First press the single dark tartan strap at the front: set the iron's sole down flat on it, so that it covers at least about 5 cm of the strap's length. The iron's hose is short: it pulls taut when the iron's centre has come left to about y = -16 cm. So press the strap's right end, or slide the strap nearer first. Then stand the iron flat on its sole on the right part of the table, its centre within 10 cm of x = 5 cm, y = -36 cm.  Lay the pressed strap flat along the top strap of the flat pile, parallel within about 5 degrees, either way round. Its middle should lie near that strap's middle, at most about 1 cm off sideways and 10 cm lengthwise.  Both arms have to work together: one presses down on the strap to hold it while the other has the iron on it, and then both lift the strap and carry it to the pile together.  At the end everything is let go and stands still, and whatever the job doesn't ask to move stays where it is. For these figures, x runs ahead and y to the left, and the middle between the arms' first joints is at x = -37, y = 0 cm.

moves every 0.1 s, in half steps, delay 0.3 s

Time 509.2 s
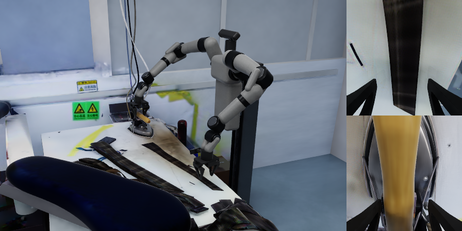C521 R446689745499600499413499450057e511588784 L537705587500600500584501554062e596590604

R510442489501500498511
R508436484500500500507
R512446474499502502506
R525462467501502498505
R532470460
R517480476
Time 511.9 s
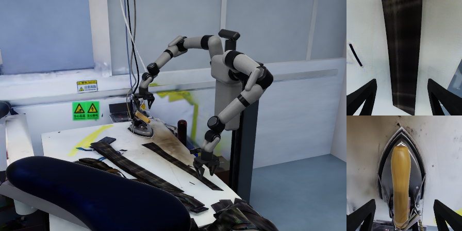C521 R454671730499600500414499450071e513579784 L538705588500600500584500554062e596590604

R503504492e497502497
R505514474496500499500e488506487
R511528447493498495500e475512469
R514540422494498493500e464520453
R521548403494498493500e457524437
R530554383492496493500e454528421
R540560374493496491500e455528407
R545558367496496494500e460528394
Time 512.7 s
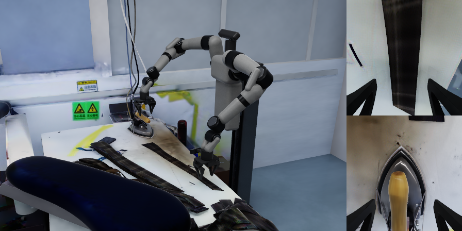C521 R458677719504600497413502450071e509582777 L538705588500600500584500554062e596590604

R552554366499494497500e468526384
R558550366501492498500e479524377
R560544371501492503500e491520373
R558536377502492507500e501516375
R558528383503490510500e513514379
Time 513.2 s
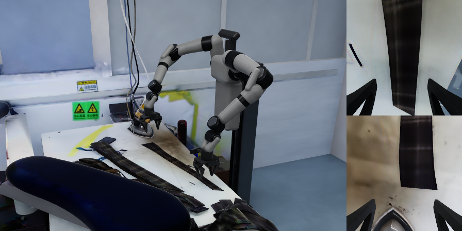C521 R471692689512599495415508448071e500588753 L538705588500600500584500554062e596590604

R553520392502490511500e522510387
R548514405501492513500e528506400
R543508418501492513500e532504414
R534504431500494513500e529502432
R523500449498496510500e524502451
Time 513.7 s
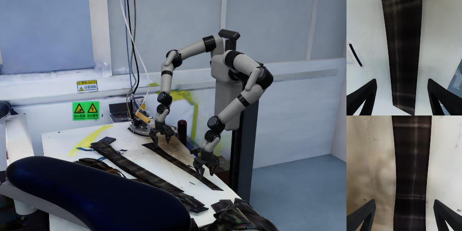C521 R486701663508600499418506443071e501592726 L538705588500600500584500554062e596590604

R510498467500498506500e515500471
R497498486e507500488
R491500497
R494500500
R494500500
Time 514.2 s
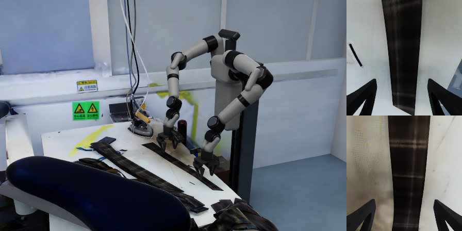C521 R494702650501600500420501440071e507592712 L538705588500600500584500554062e596590604

R494500500
R494500500
R494500500
hold
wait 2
R500516500 L500510500
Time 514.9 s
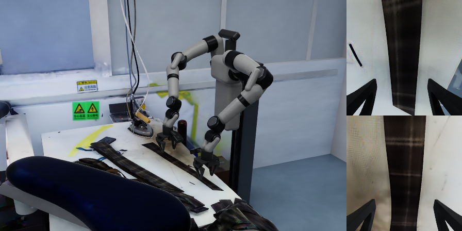C521 R493702651501600500420500441071e507593711 L538705588500600500584500554062e596590604

R498528499 L500518500
R502534501 L499520497
R505520498 L500514494
R504514495 L498510489
R500514494 L496510488
R501518498 L495512490
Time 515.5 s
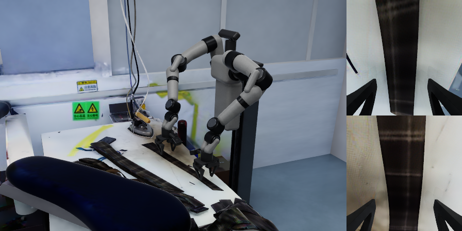C521 R491706652500600501419501442071e507595711 L538708589500600501584499554062e595591604

R503514497 L493506489
R504510495 L493504489
R502510494 L494506487
R501512496 L494506487
R502510494 L494506487
